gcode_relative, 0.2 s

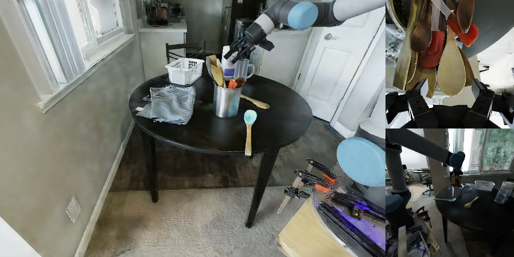R 621 39 284, 36 61 -70, -87 49 -3, 68. Camera 93 678 486, 63 -53 -57, -63 -77 2

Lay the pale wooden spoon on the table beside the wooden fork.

G91 G1 X2.1 Y4.4 Z-4.8 A0.0 B0.0 C0.0 S68.0
